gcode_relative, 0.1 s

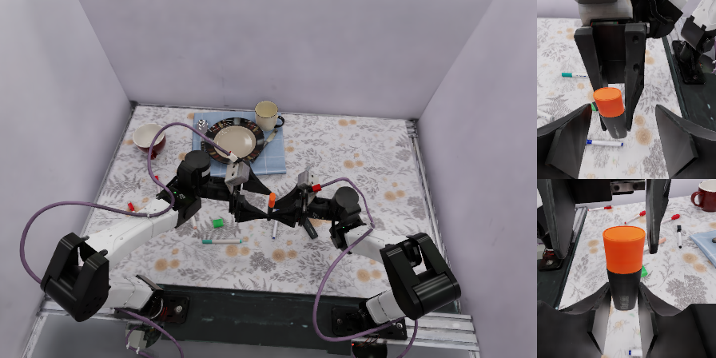R 243 -15 181, 5 100 3, 99 -5 -12, 25. L 235 1 234, -2 -99 -10, -100 2 7, 65. Camera -132 -20 943, 53 2 -85, 7 -100 1

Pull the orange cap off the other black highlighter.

T1 G91 G1 X-0.1 Y0.0 Z-0.5 A0.0 B0.0 C0.0 S0.0
T2 G91 G1 X0.0 Y-0.5 Z0.0 A0.0 B0.0 C0.0 S65.8
